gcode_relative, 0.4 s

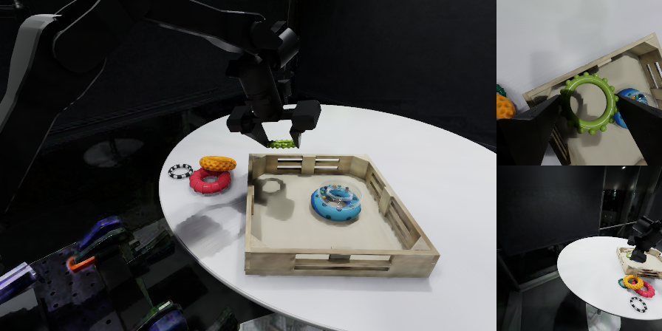R 543 14 103, 40 -8 -91, 32 -92 23, 64. Camera 132 -323 367, 58 62 -52, 73 -68 -1

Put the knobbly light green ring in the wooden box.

G91 G1 X5.4 Y-118.1 Z-6.2 A13.3 B-7.6 C-26.5 S53.4
